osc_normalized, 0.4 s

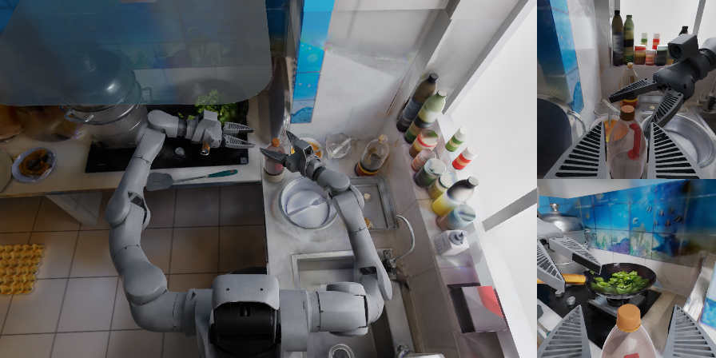R 646 -83 268, 75 60 -30, 63 -78 1, 119. L 638 13 305, 8 -94 -34, -100 -8 -1, 58. Camera -92 -32 1322, 48 -2 -88, -1 -100 2

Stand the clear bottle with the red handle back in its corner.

[0.000, 0.000, 0.000, 0.000, 0.000, 0.000, -0.31, 0.003, 0.000, -0.002, 0.004, 0.008, 0.000, 0.12]
